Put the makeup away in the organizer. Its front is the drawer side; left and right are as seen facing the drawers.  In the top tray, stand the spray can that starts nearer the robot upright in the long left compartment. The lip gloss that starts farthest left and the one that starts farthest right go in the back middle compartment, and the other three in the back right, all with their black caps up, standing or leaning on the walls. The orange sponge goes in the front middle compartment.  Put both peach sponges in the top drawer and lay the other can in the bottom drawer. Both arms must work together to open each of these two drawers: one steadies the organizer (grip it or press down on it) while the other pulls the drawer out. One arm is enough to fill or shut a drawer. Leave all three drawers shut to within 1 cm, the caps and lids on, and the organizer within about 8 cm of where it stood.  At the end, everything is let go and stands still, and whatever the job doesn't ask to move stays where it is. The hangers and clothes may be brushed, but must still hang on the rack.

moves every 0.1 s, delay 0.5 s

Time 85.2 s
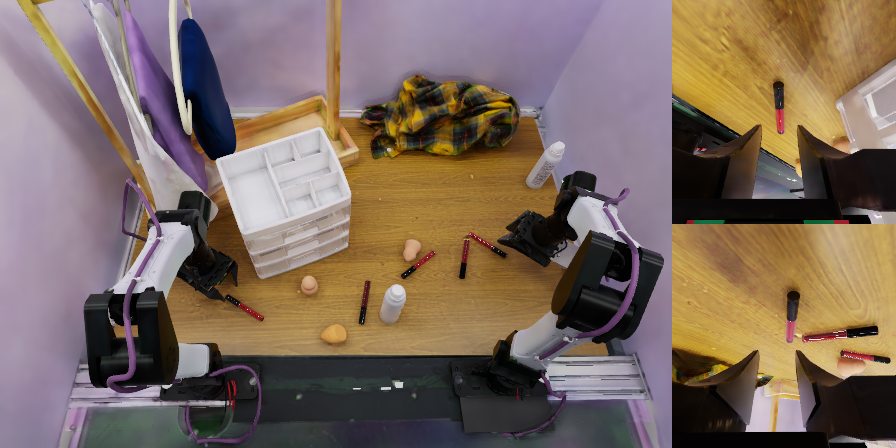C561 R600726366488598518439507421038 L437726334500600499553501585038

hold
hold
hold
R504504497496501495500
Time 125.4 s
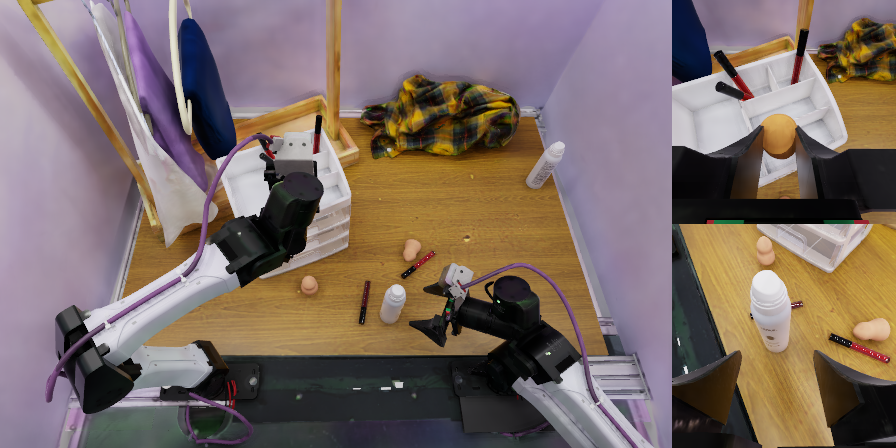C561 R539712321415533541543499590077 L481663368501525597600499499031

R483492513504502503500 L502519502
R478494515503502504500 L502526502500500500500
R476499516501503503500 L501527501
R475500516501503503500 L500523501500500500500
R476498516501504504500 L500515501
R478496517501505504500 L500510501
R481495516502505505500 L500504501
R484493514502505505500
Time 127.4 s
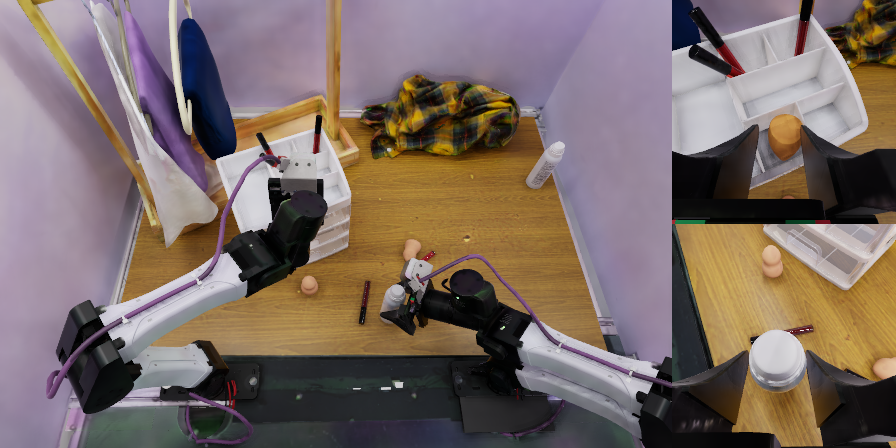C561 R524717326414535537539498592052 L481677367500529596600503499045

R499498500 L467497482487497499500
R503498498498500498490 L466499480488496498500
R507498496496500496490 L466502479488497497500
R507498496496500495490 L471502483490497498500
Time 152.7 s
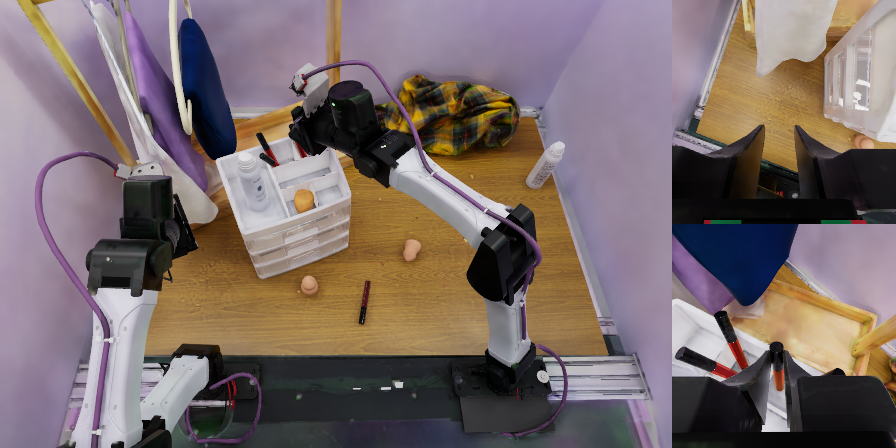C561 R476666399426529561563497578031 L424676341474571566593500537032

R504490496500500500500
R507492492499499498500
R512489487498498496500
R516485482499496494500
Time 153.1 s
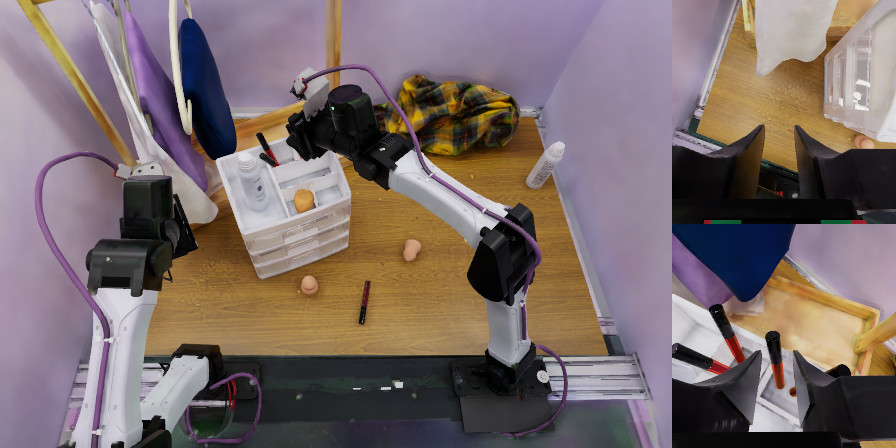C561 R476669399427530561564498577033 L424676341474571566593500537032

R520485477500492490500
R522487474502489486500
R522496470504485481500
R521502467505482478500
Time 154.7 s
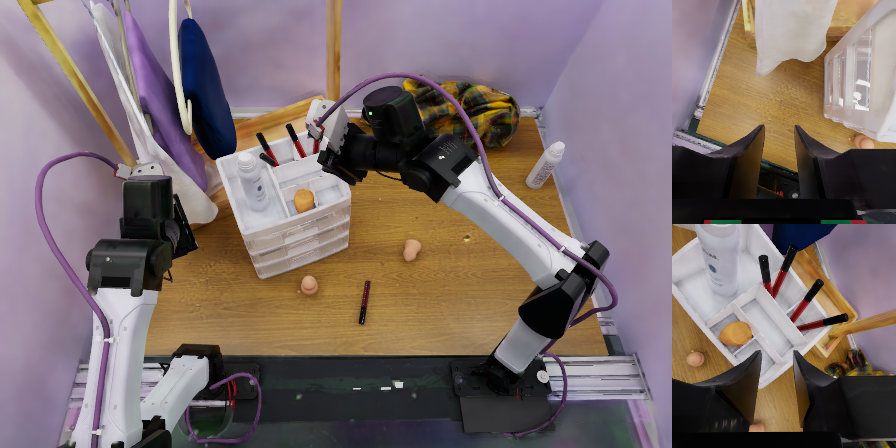C561 R493660369424550541524463590034 L424676341474571566593500537032

R518552462502478473500
R519553464502478473500
R519553466502478473500
R520553466502478473500
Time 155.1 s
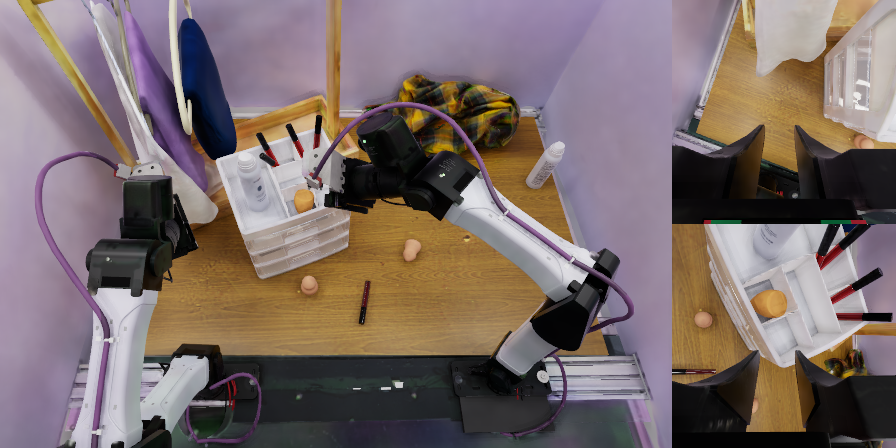C561 R497669357428563529498456590038 L424676341474571566593500537032

R521552467502478473500
R521551468502478473500
R522551470502478473500
R522550471502478473500
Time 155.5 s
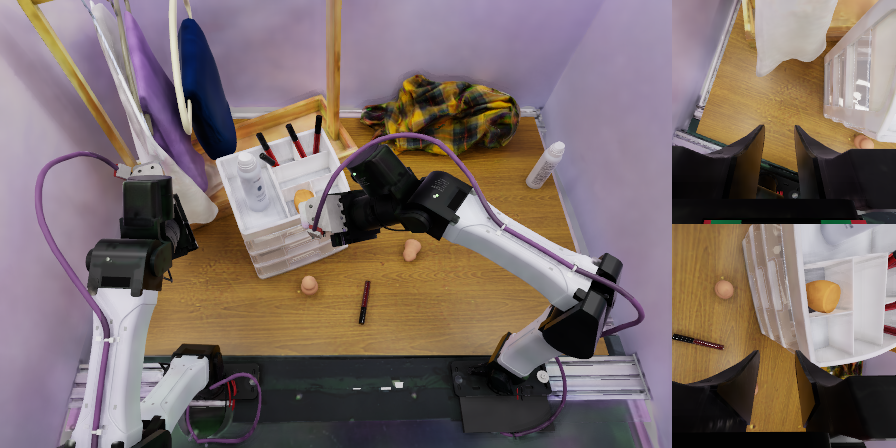C561 R499680347437575520473455585038 L424676341474571566593500537032

R522551473502478473500
R522552474502478472500
R522554475501478472500
R523557476501478470500
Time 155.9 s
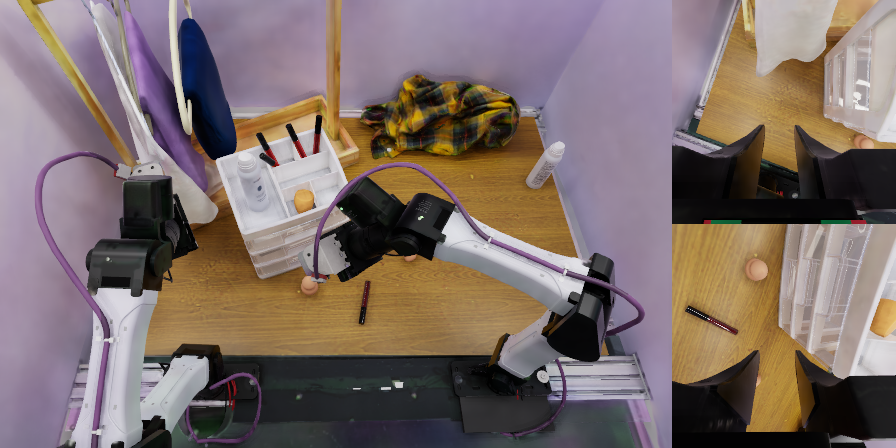C561 R502692338449585513450458576038 L424676341474571566593500537032

R524560477501478469500
R524558479501479470500
R522546484500484475500
R521540488499486478500
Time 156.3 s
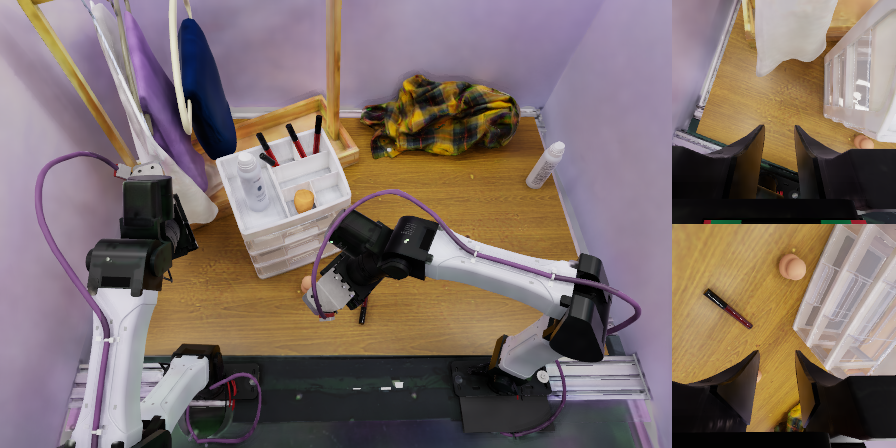C561 R505702331462592510431464562038 L424676341474571566593500537032

R519535491499487480500
R518535490499487480500
R517534490499488480500
R517530491499490482500
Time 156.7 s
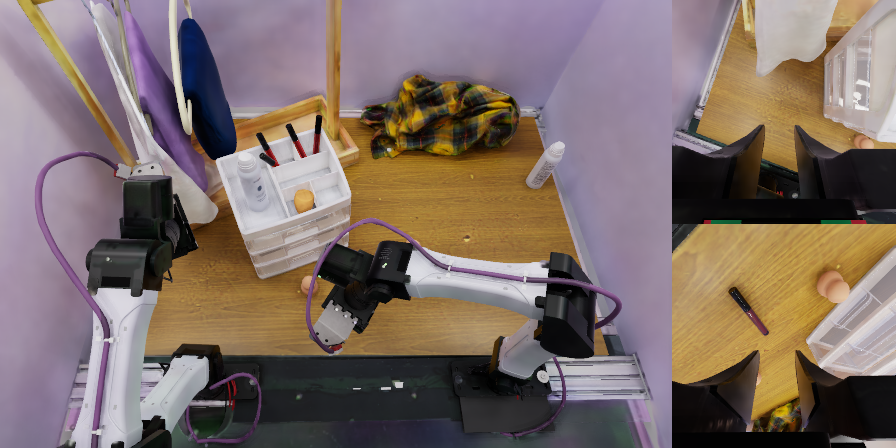C561 R507715325478597509415477548038 L424676341474571566593500537032

R517526492498491484500
R518525493498492484500
R518525492497492484500
R518527492497492484500
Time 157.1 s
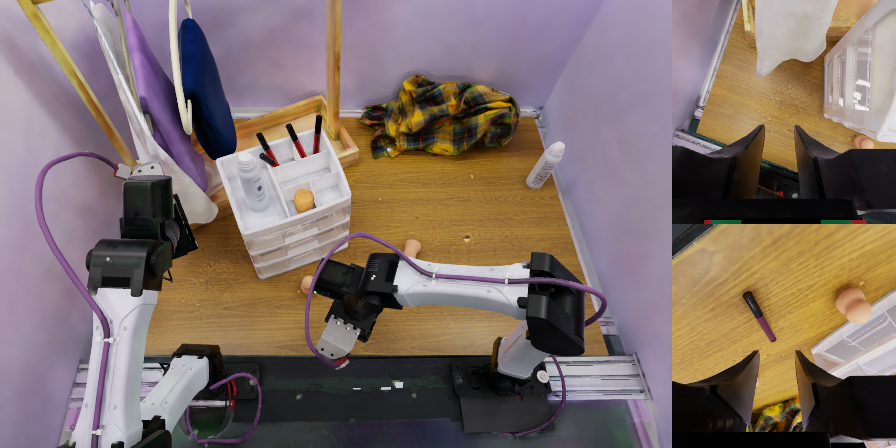C561 R508720323486599509410483540038 L424676341474571566593500537032

R518526491497493484500
R518523492497494485500
R517520493497495486500
R517518494497496487500
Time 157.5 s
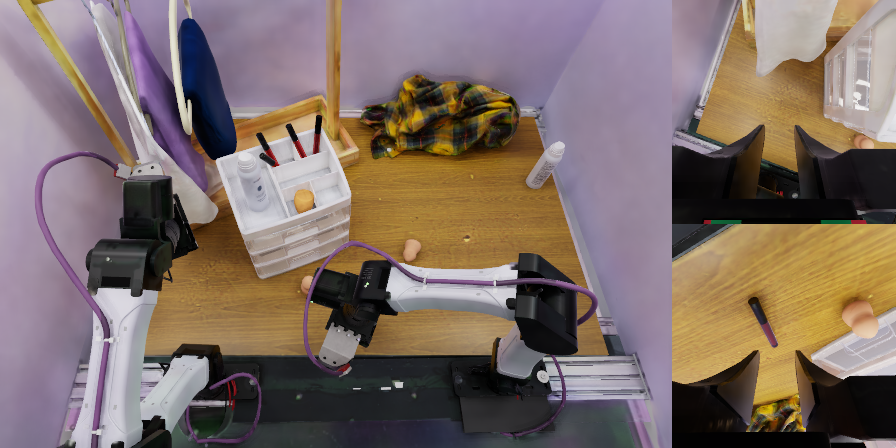C561 R509723323489599511408486535038 L424676341474571566593500537032

R518517495497496487500
R518517494497496487500
R518517494496496487500
R517515494496496488500
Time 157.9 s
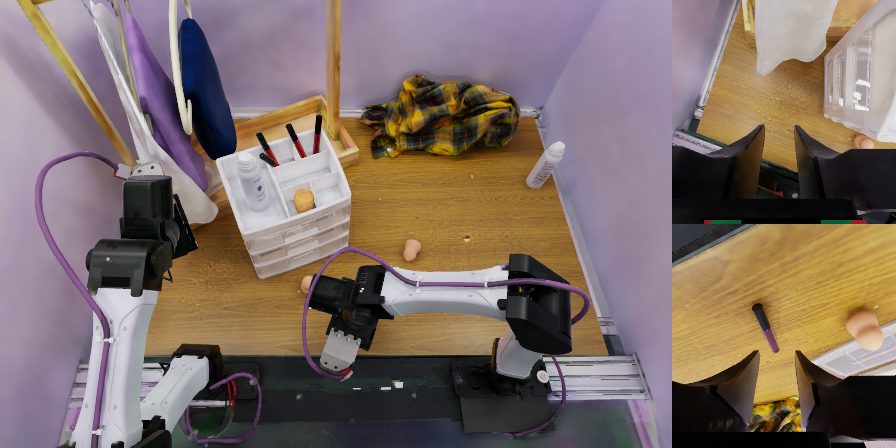C561 R509725322492599511406489533038 L424676341474571566593500537032

R515510495497497490500
R512503496498499494500
R508500497499500496500
R504499498
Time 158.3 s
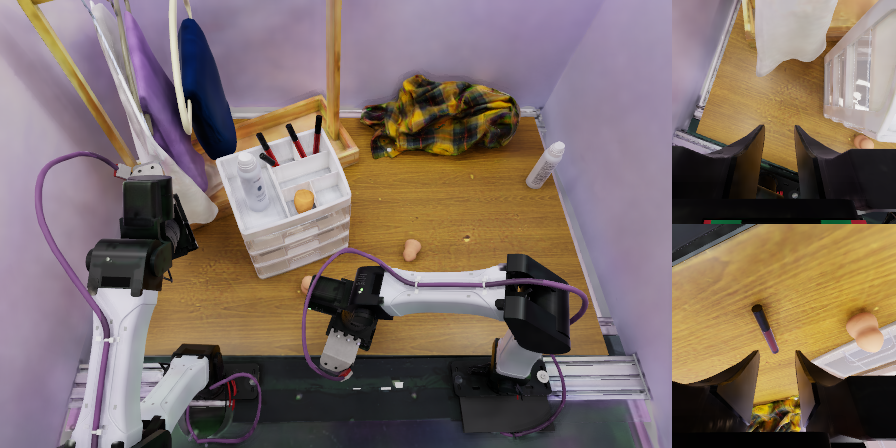C561 R509727322494599511406491532038 L424676341474571566593500537032

R502499499
hold
R498499501
R498499501
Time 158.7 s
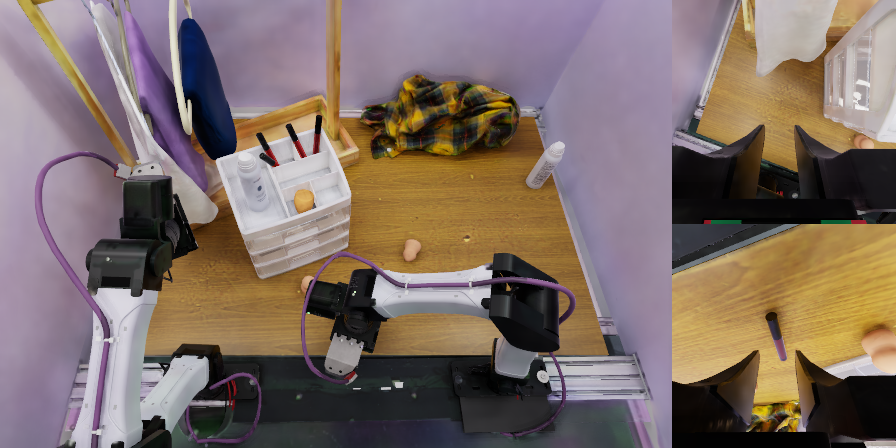C561 R512730321502600509404499529038 L424676341474571566593500537032

R498499501
R498499501
R498499501
R498499501
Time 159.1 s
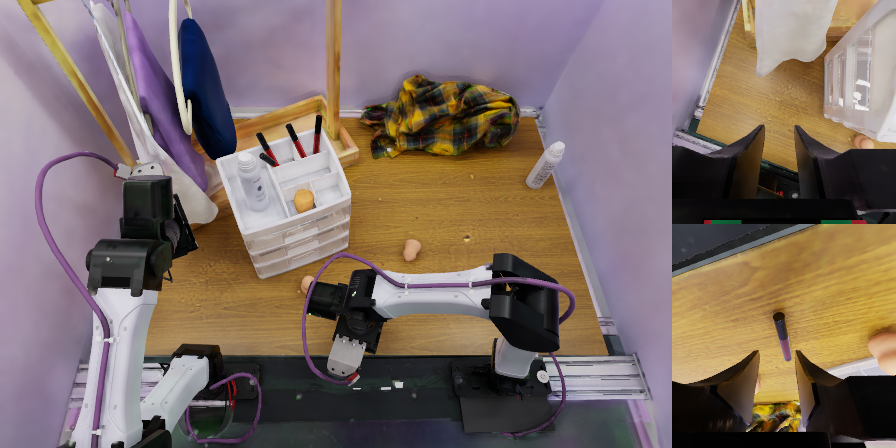C561 R513730320503600508404501529038 L424676341474571566593500537032

R498499501
R498499501
R495503502500499502500
R492507503501499504500
R493515504501499503500
R496522504
R499526503
R500526503
R498522503500498501500
R498520503
R499516503
R500514502500499500500
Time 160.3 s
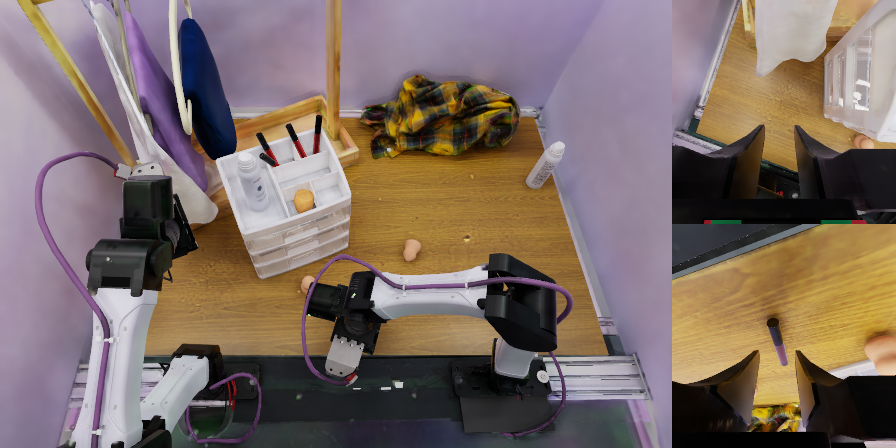C561 R513734321502600508404499529038 L424676341474571566593500537032

R500510502
R499507502
R500507502
R500507502
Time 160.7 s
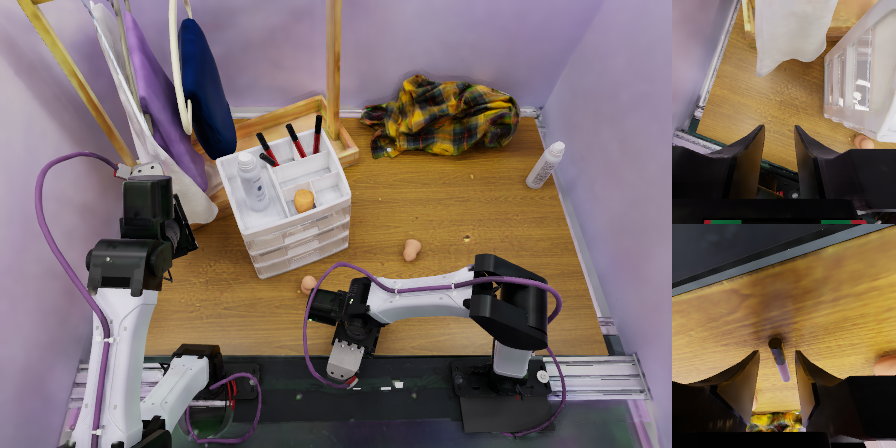C561 R513739320502600508404500529038 L424676341474571566593500537032

R501507502500499500462
R501507502500499500462
R501507501499499500474
R503507500499499499488
R503507500499499499488
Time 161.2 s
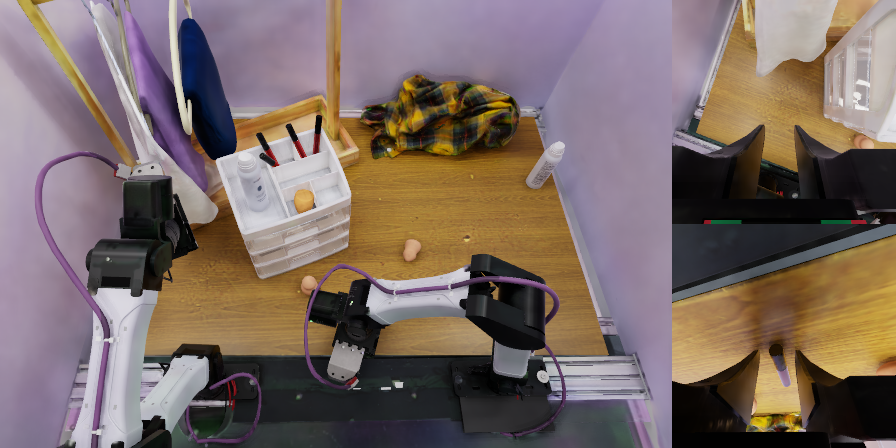C561 R513740320502600508404500528038 L424676341474571566593500537032

R503506500499500499488
R507500499498500497490
R511493497497500495490
R509480497496501497490
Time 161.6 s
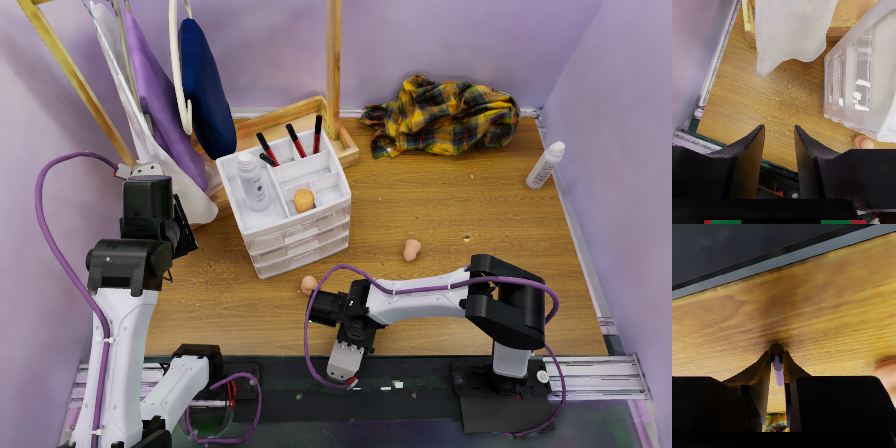C561 R512740321501600509404499528012 L424676341474571566593500537032

R505466498496503500490
R501452501494508506490
R493438506494512513490
R490430512493516519490
R491429514493520521490
R494432515492521521490
R495435515491521521490
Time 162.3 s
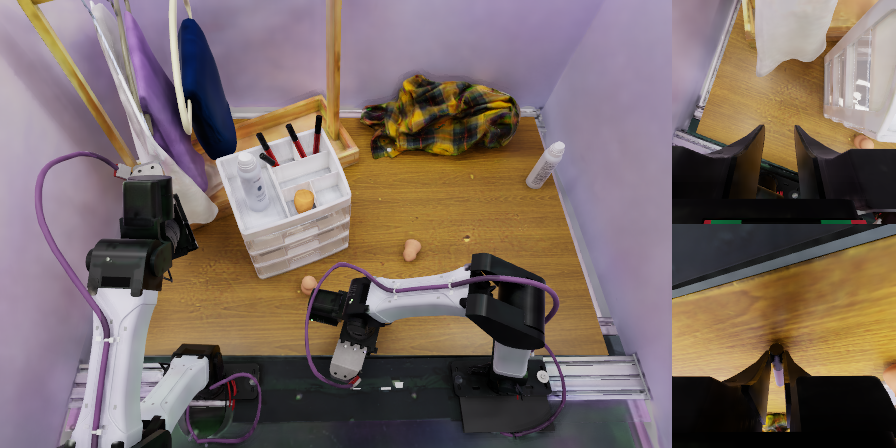C561 R515738321506600506404504529012 L424676341474571566593500537032

R494435516490521522490
R493434518490522523490
R492433519491522523490
R492433519491521524490
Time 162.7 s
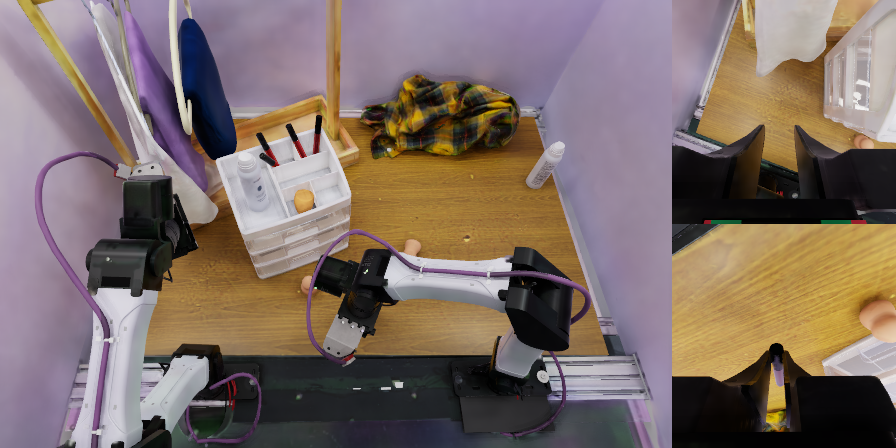C561 R512721327488599502411488544012 L424676341474571566593500537032

R491432520492521525490
R491432521492521525490
R491431522492521526490
R490430522492520527490
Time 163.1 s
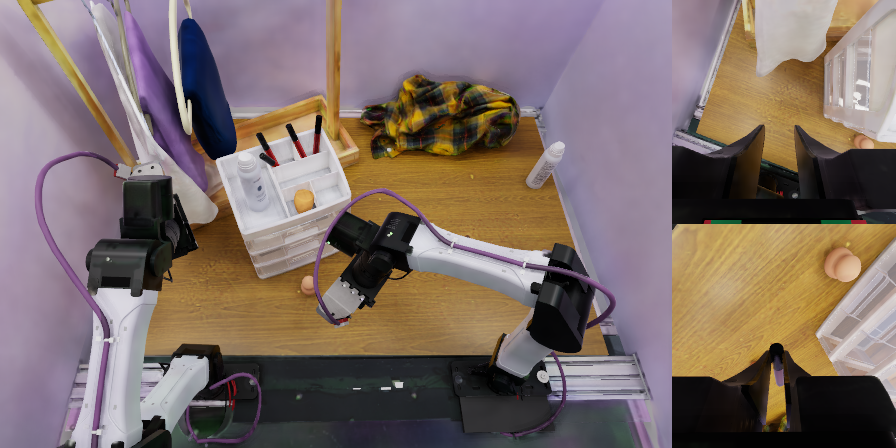C561 R511707335472596499425478562012 L424676341474571566593500537032

R489433523491520527490
R488435524491519526490
R485437526491519526490
R483440528490518526490
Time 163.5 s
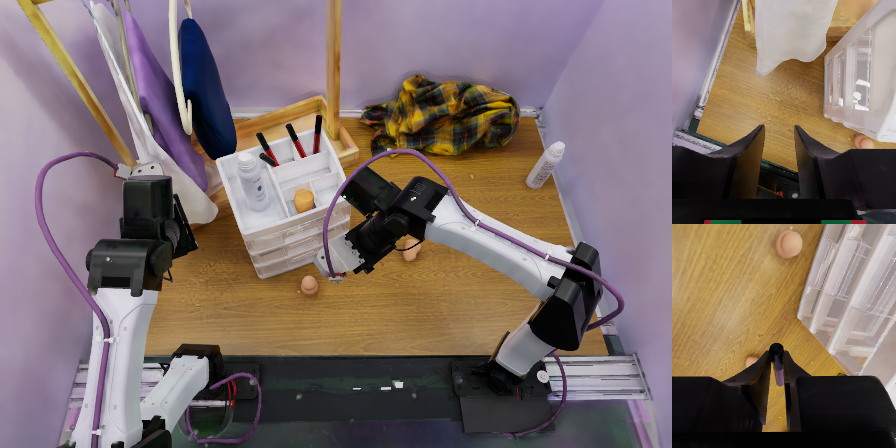C561 R509693345454589502445470578012 L424676341474571566593500537032

R482442530490518527490
R480439533491518528490
R478437535493518529490
R477434537494518530490
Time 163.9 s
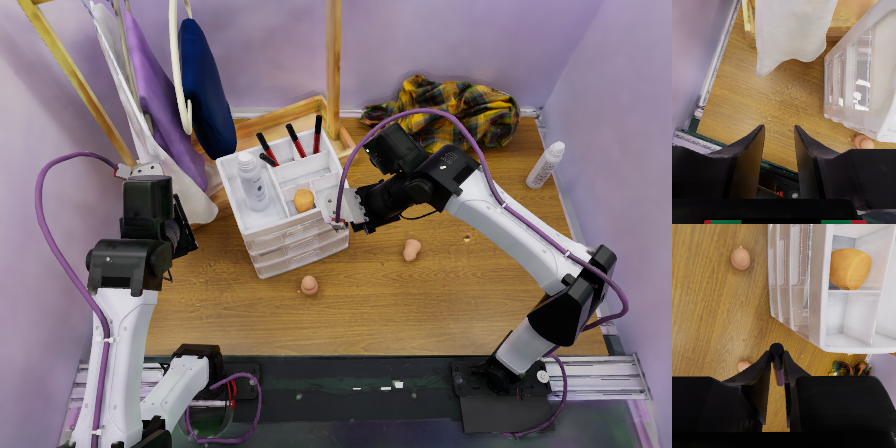C561 R507677355437578509469465588012 L424676341474571566593500537032

R478436536495517529490
R479436536496516529490
R482442530498512525490
R485447524500509522490
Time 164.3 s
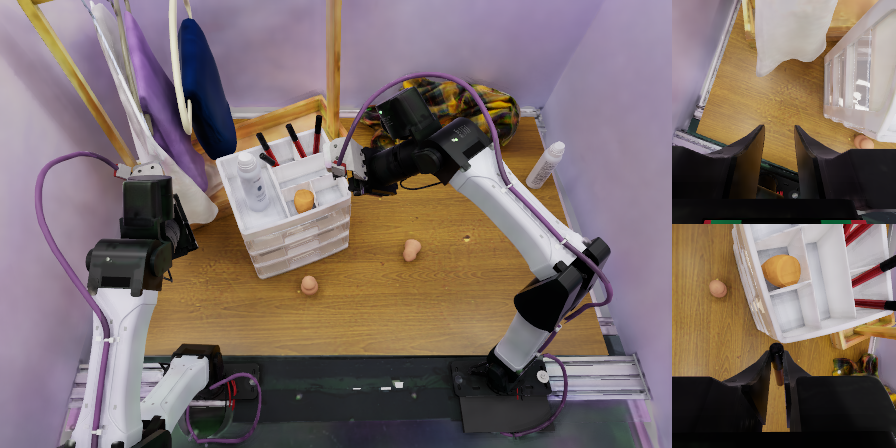C561 R504667366427567515493470595012 L424676341474571566593500537032

R489456513501505517490
R492462505503502513490
R494465500504500511490
R495466499505500510490
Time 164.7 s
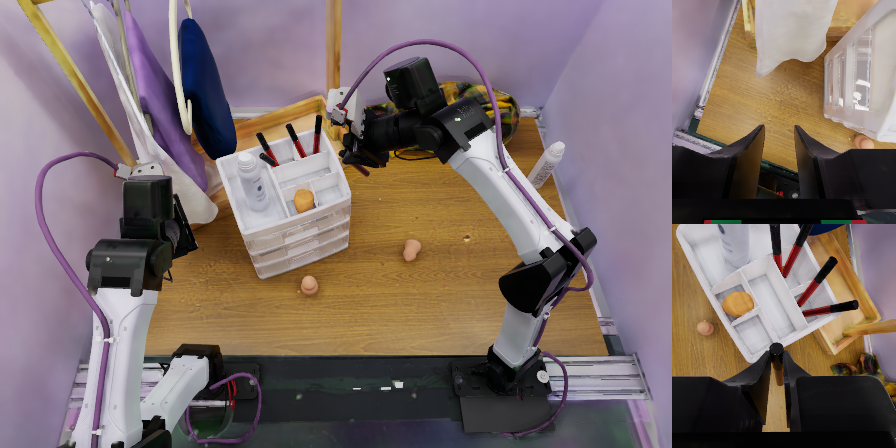C561 R500657378419553525515478596012 L424676341474571566593500537032

R496467499505499509490
R496467499506499509490
R497470499506499508490
R498480499504500505490
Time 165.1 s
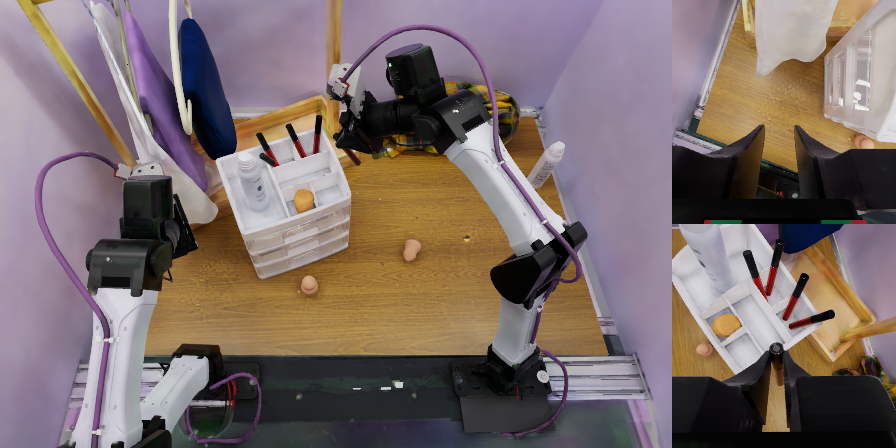C561 R498655382417549527521482596012 L424676341474571566593500537032

R501488498502500503490
R502491497
R503493497
R503495497
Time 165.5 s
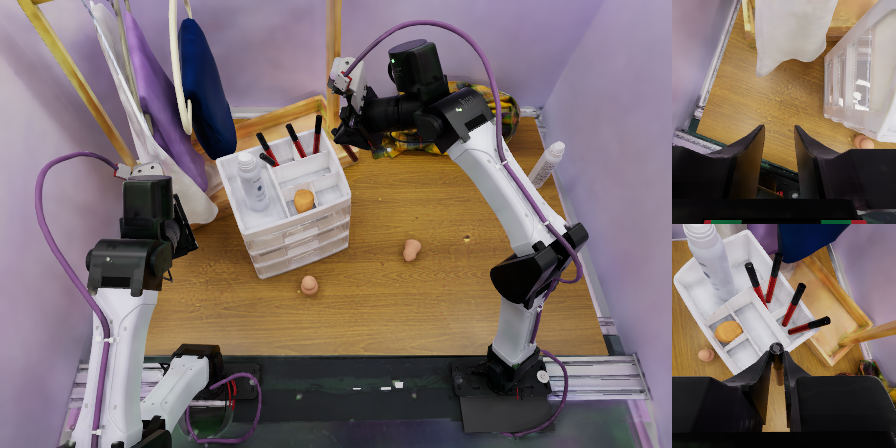C561 R496649382414543528522481596012 L424676341474571566593500537032

R503495497
R503496497
R502499498
R501502500
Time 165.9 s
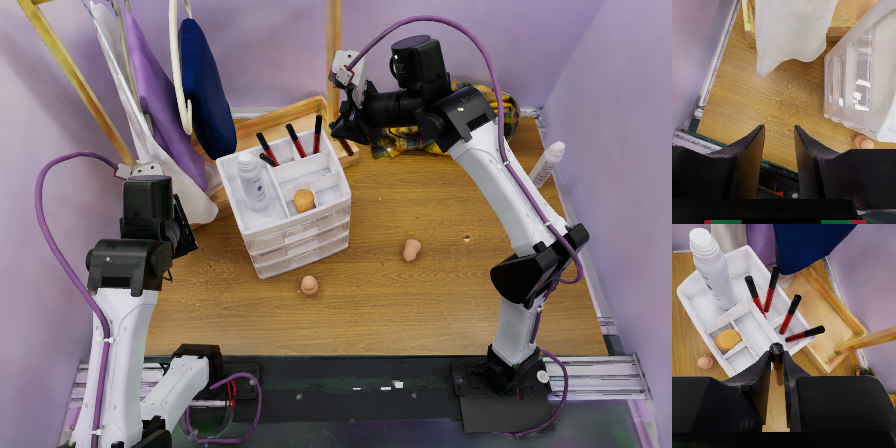C561 R496648382413541528522480596012 L424676341474571566593500537032

R500504501
R500505501
R500506501
R500505501
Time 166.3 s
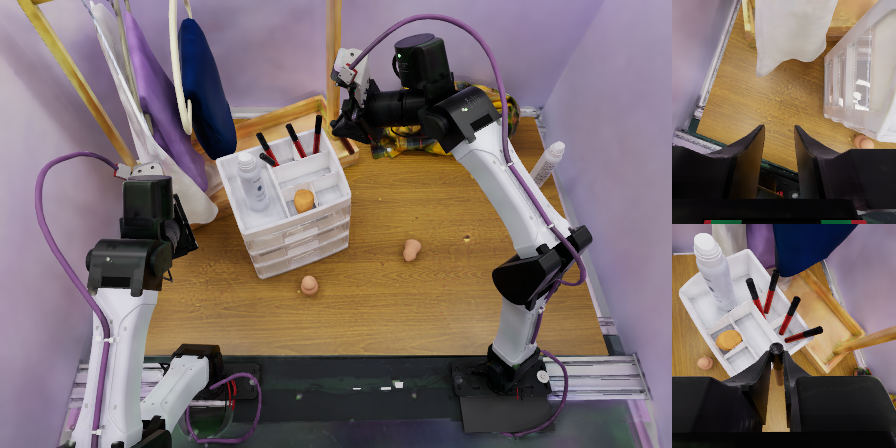C561 R497645381413539529522479595012 L424676341474571566593500537032

R500505501
R500505501
R492500506502502501490 L503499500500497500500
R485495511504503503490 L505498501499495500500
R472493516507503506490 L514494504500495500500
R461492520508503508490 L521490507500495500500
R452499521508502509490 L525488510500495500500
R449507521507502509490 L526488510501494500500
R460516519506503507490 L524490510501494500500
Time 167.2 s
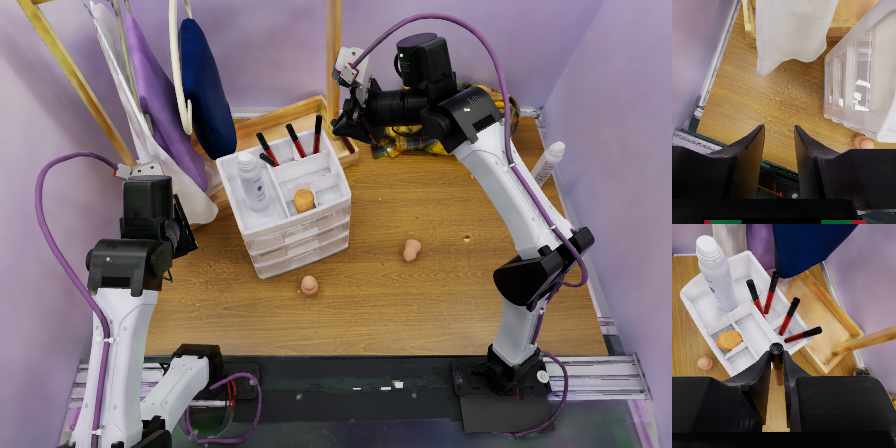C561 R497644382413538530523478595012 L424676341474571566593499538032

R470525515504503506490 L525490509501494500500
R480536512502503503490 L525491511501494500500
R488536508501503503490 L526491512502495500500
R492528503503502503490 L524498513502495500500
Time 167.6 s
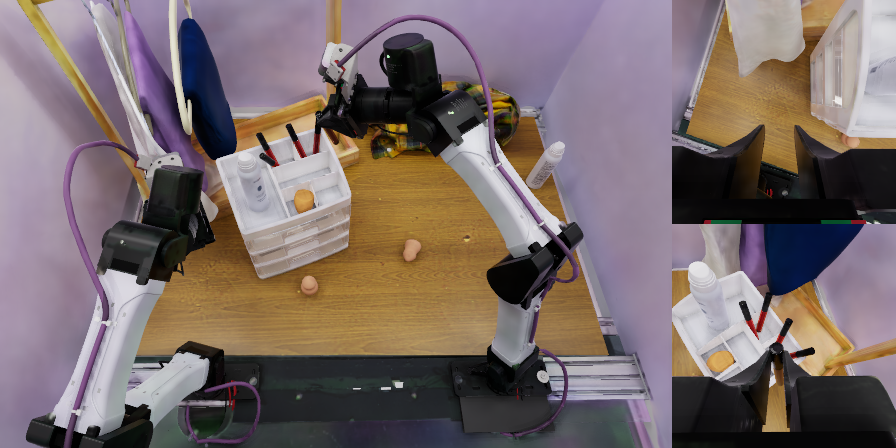C561 R486643385410530533525473593012 L434674345476571566594499535032

R495519499504502504490 L521504513502496501500
R496508498505501505490 L512510511502496501500
R496504497505501505490 L505513511502496501500
R496500498504501504490 L499516510503496501500
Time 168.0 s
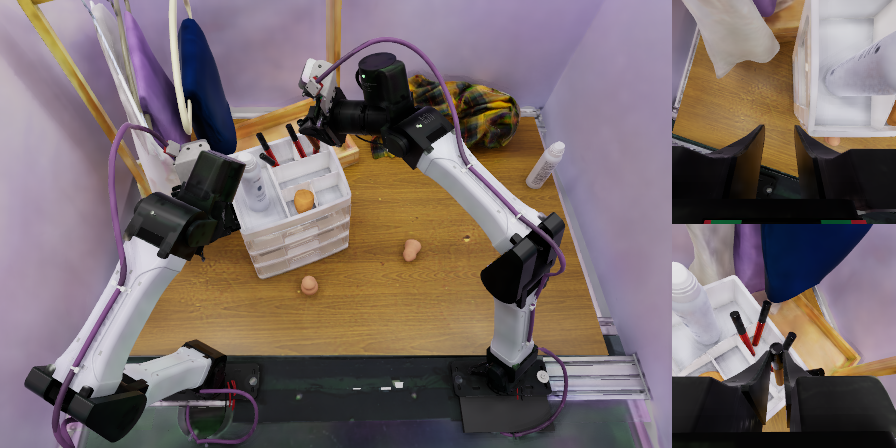C561 R480657389411531533526474593012 L445672350477572566594499534032

R496503497502501503490 L495522507501496502500
R496503497 L494521505501497502492
R497503497 L493515504501497502492
R497503496500501500522 L492507503502497501493
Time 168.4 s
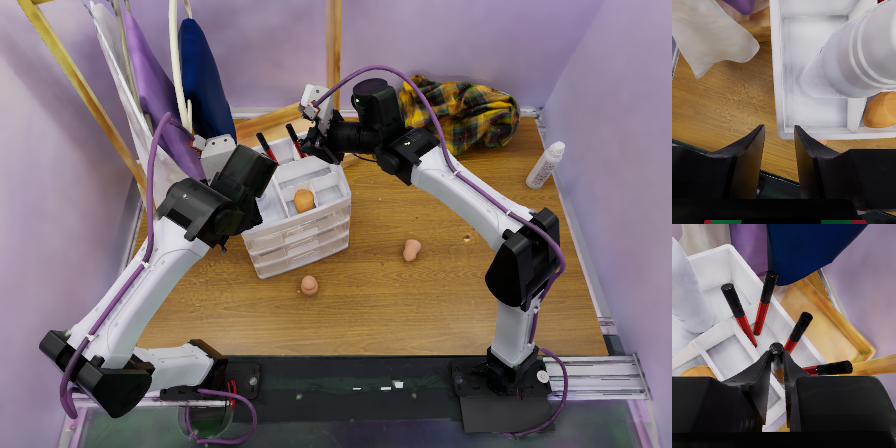C561 R480667389411530534527474593012 L452674353477572566594498534032

R497503496499501500522 L492502501502497501500
R497503496499501500520 L493501500502498501500
R497502496 L493501500
R498501497 L494502500
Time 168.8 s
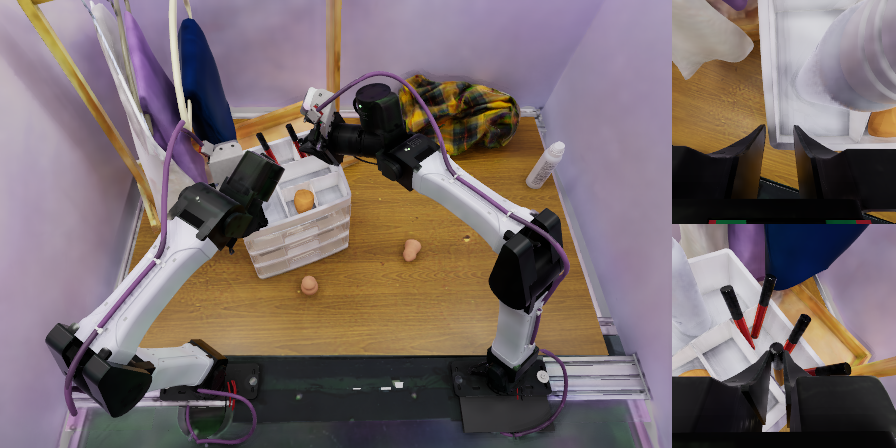C561 R480667389410527535527472592012 L453681355476573564594500535025

R498499498 L494501500
R500496499 L494501499
R500495500 L495500499
R501496500 L496500499
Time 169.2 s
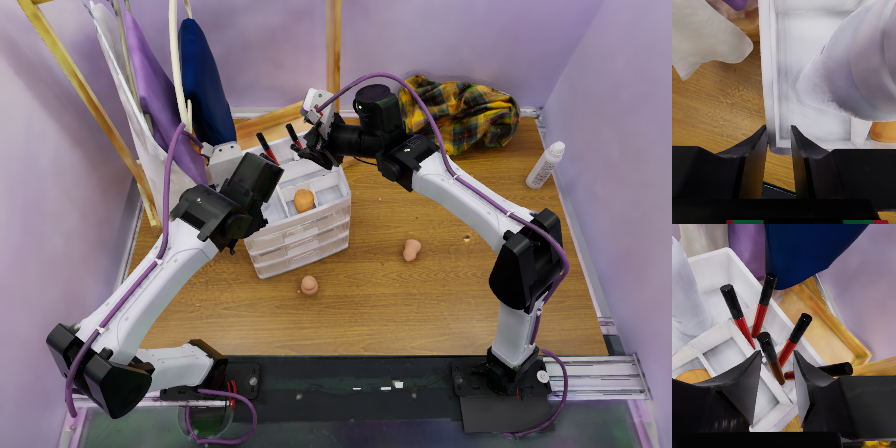C561 R480668389410528535527473592033 L452681355476572565593499536024

R504495496500500499500 L497500500500499501476
R508495493499499498500 L499501500499499501476
R515487489498500498500 L499501499499500500485
R521482485497501497500 L501501500499501500492
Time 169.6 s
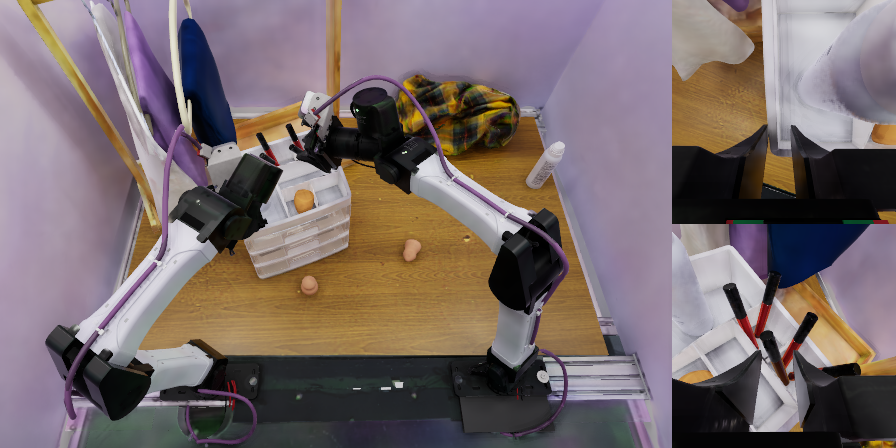C561 R479668388411528535528473592033 L451682355475572565593499537024

R525484475496503496500 L501502500499501500492
R528488468495504496500 L501502500499501500492
R522499474494504495500 L501502500
R516512469492503494500 L501503500
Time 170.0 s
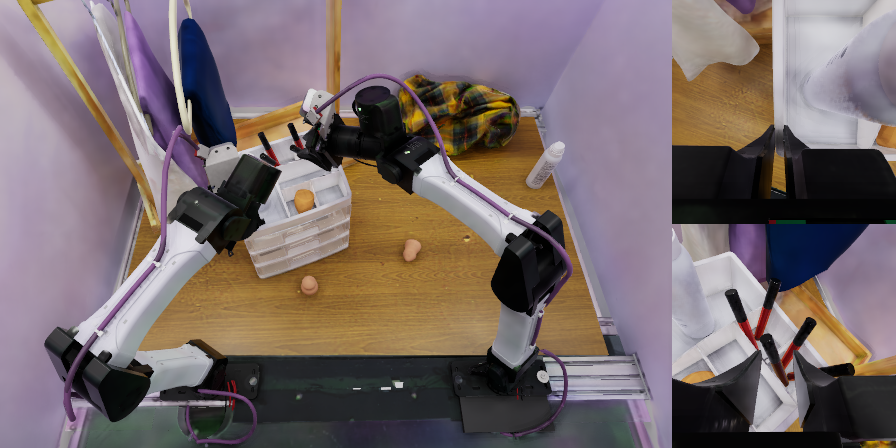C561 R480665387410526536529473592033 L450681355474571565593500538008

R511524467490502493500 L501503500
R511536462488503491500 L501504500
R512537460488503491500 L501504500
R512533461490503492500 L501504500
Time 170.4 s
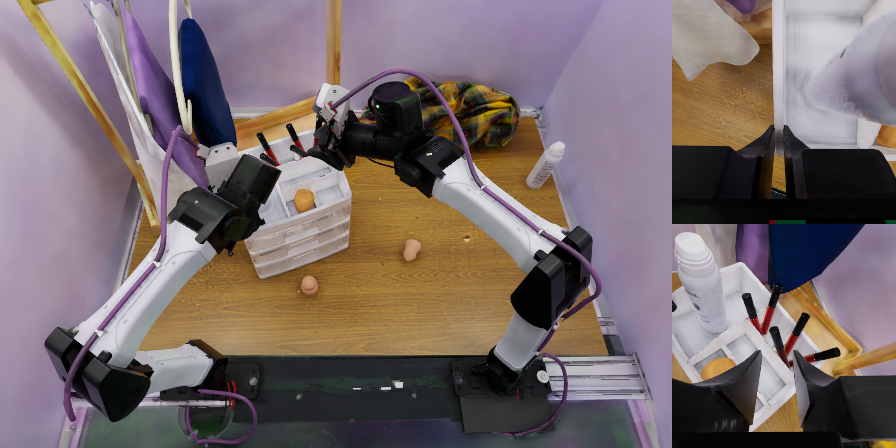C561 R488655379411525538531472591033 L450681355474571565593500538008

R511533464491503493500 L501504499
R509539468491503492518 L501504499
R507545470490502492518 L501504499
R505547473491502492514 L501503499
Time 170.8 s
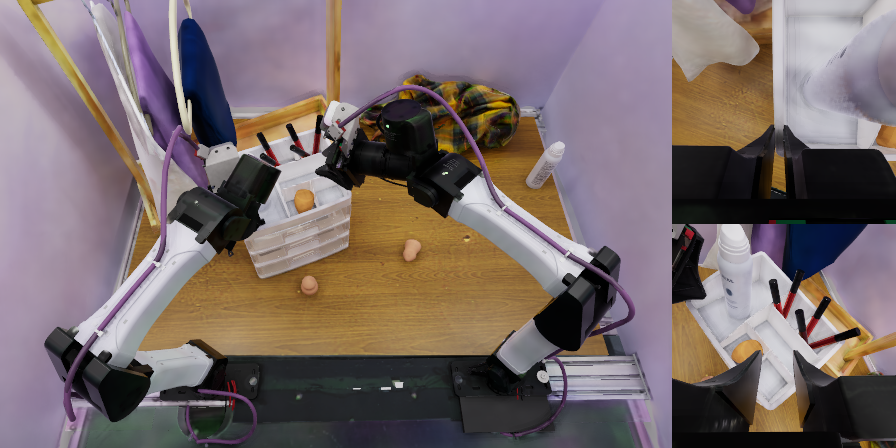C561 R490659367413531538531476592033 L450681355474571565593500538008

R502549476491502492500 L501503499
R499547479492502493500 L502504499
R496545481493502494500 L501503499
R497532490495502496500 L501503499
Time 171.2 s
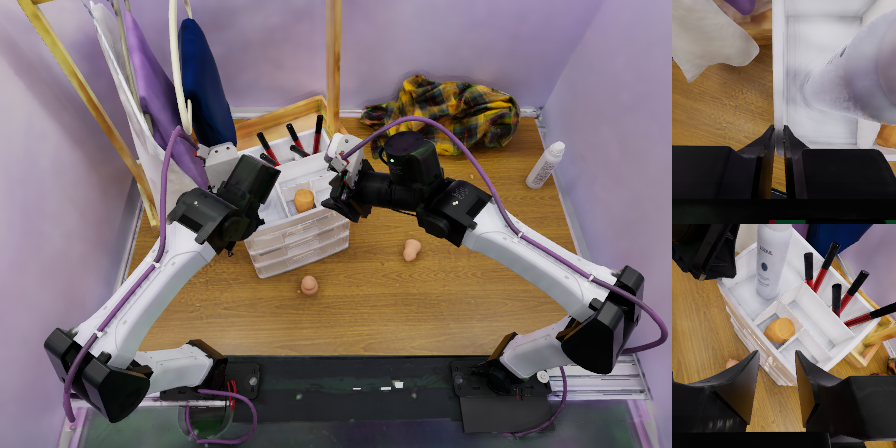C561 R493666355414537536531481593050 L450681355474571566593499537008

R495532493496502497500 L501503499
R493533495496502497500 L501503499
R491543491495501496500 L501503499
R492538493495500496500 L501503499
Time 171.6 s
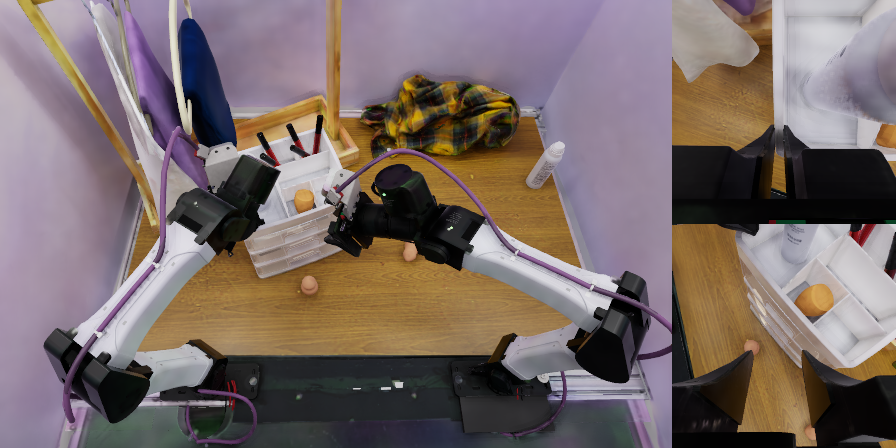C561 R494680346418546532529487595051 L450681355474571566593499537008

R490542496494501495500 L501503499
R488546499494501494500 L501503499
R486554498493501493500 L501503499
R489548497494500494500 L501503499
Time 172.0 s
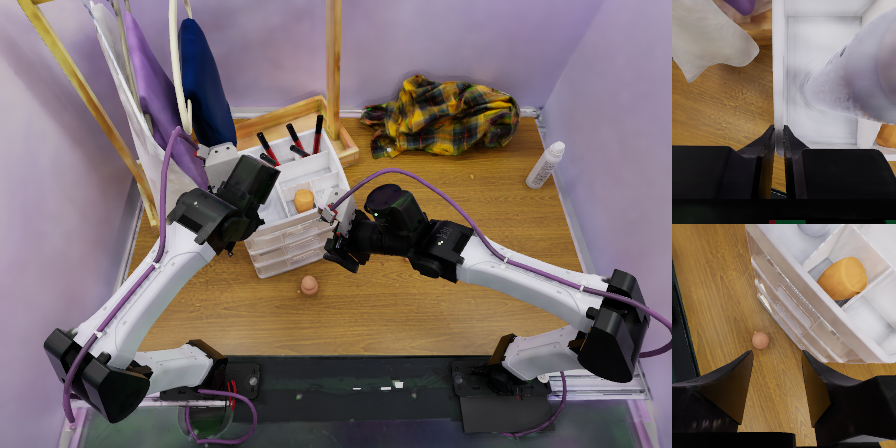C561 R493689342419550531530489595051 L450681355474571566593499537008

R490546499494501494500 L501503499
R490540501495501496500 L501503499
R489540502495501496500 L501503499
R491541501495501495500 L501503499
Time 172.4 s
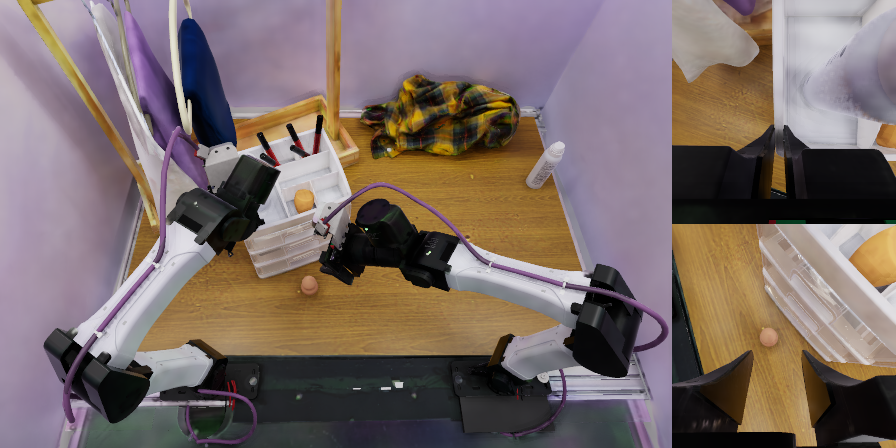C561 R491699340421554529530493595051 L450681355474571566593499537008

R494537500496500495500 L501503499
R494531500497500496500 L501503499
R496527500497500496500 L501503499
R497526500497500496500 L501503499
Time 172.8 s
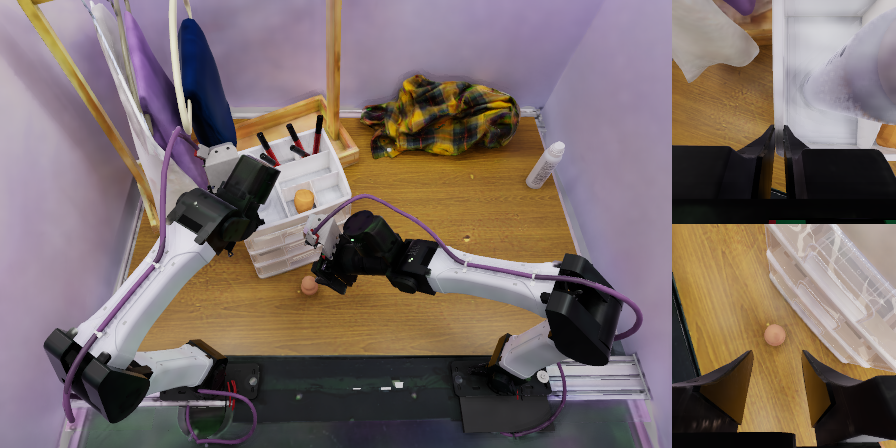C561 R488709339423557527530496595051 L450681355474571566593499537008

R498526499496500495500 L501503499
R499526499497500495500 L501503499
R499527499496500495500 L501503499
R499527499497500495500 L501503499
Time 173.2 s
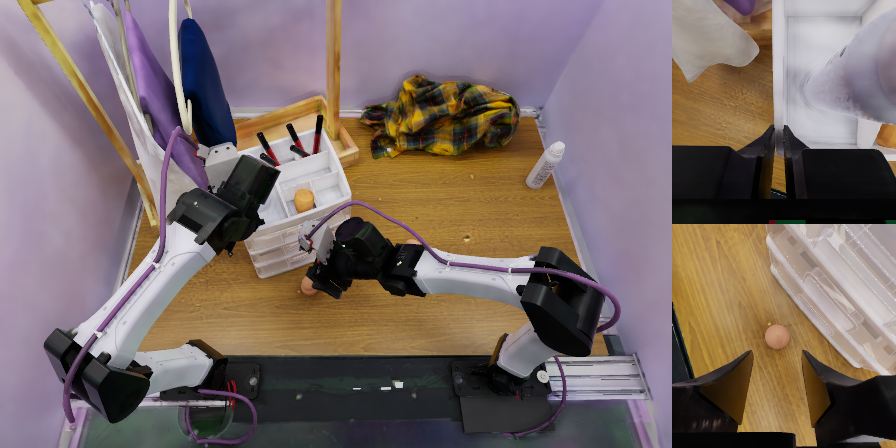C561 R486715339424559526530498595051 L450681355474571566593499537008

R500524499497500495500 L501503499
R501521499497500496500 L501503499
R501519499497499496500 L501503499
R501518499498499496500 L501503499
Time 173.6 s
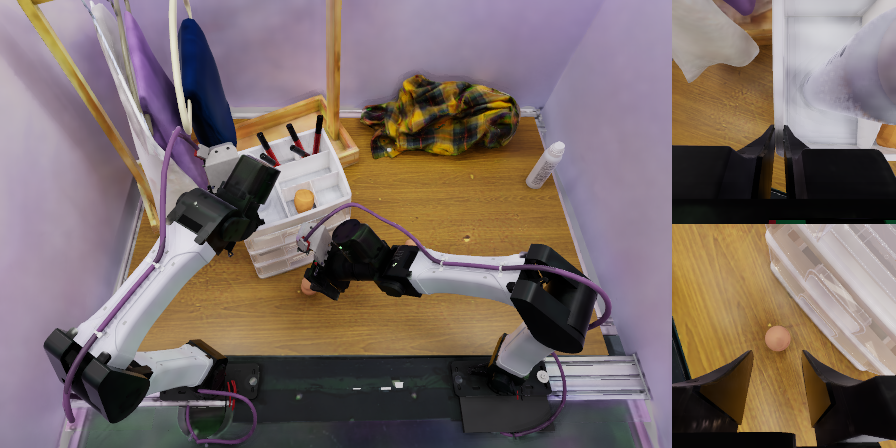C561 R486718339424560525531499595051 L450681355474571566593499537008

R502518499498499496500 L501503499
R502518499498500495500 L501503499
R502517499498500496500 L501503499
R502511499499500497500 L501503499
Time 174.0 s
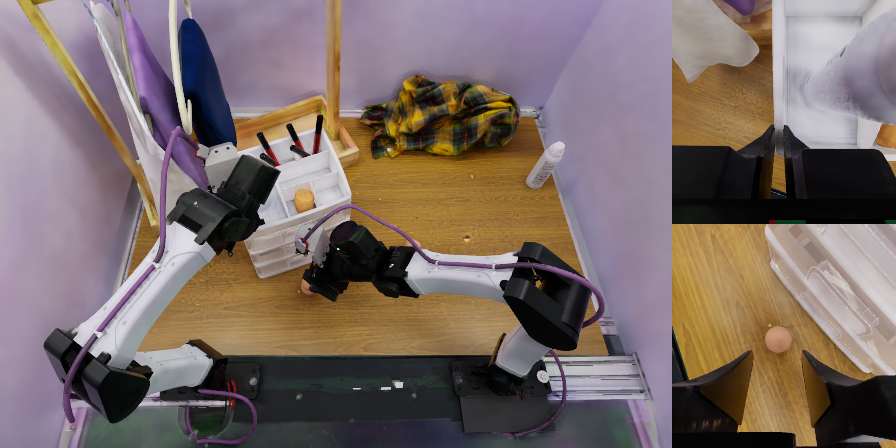C561 R485719339424560525531499595051 L450681355474571566593499537008

R501504499 L501503499
L501503499
L501503499
L501503499
